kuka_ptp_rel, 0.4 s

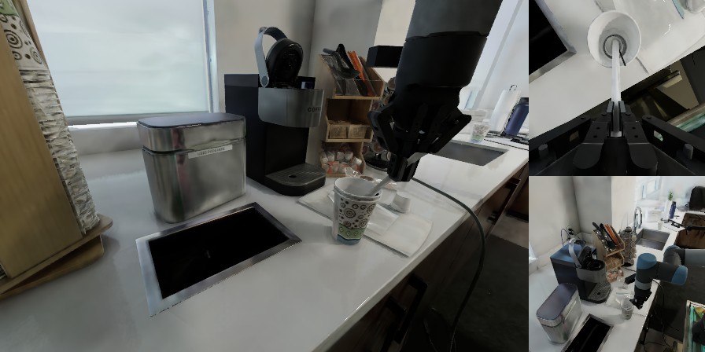R joints -175 -101 111 -100 -90 36, 392 166 201, 0 0 -100, -52 -85 0, 6. Camera 279 493 305, 74 -54 -40, -58 -81 3

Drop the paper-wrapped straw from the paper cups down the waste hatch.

PTP_REL {A1 0.39, A2 -0.69, A3 -2.78, A4 3.46, A5 0.00, A6 0.39}
GRIP(6.6)
